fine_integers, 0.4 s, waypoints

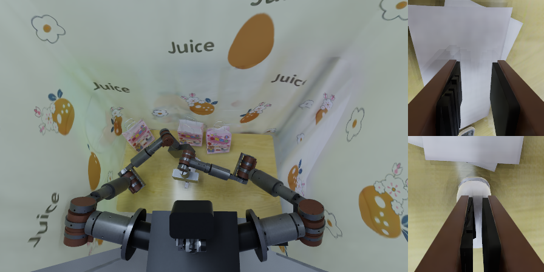R 253 68 49, 0 -1 -100, -16 -99 1, 4. L 384 59 39, -28 -45 -85, -10 -86 50, 17. Camera 1 -24 1309, 40 0 -92, 1 -100 1
25261,6797,4878,31178,-2538,-12,436,38383,5945,3896,26068,-2369,-3378,1718

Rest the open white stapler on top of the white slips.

24964,7013,6024,31252,-2434,43,3558,38437,6046,5162,26055,-2352,-3366,3534
